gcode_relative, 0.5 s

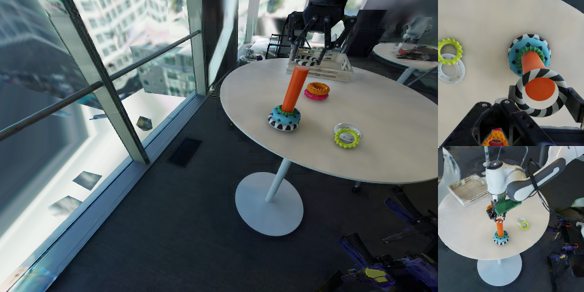R 642 0 217, 0 0 -100, 86 51 -1, 60. Camera 356 454 378, 59 -37 -72, -52 -85 1

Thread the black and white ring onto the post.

G91 G1 X0.9 Y0.1 Z-5.2 A0.0 B0.0 C0.0 S20.4
